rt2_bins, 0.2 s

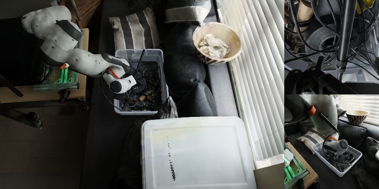R 414 -160 -161, 18 49 -85, -94 35 0, 85. Camera 472 -891 1128, 2 45 -89, 100 -6 -1

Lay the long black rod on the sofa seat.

0 132 139 113 128 128 128 108
